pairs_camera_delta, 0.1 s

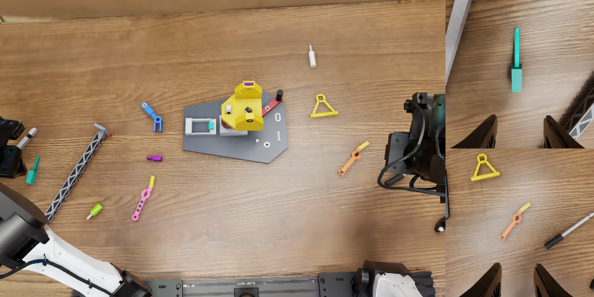R 326 -1 689, 7 -13 99, 99 8 -6, 26. L -481 49 859, 4 33 94, 99 9 -8, 36. Camera 900, -4 -33 -94

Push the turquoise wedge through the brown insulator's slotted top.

R: grip=-1 | L: position x=-1 y=+11 z=+19 rotation rx=+0.2 ry=+0.3 rz=-0.5 grip=-2
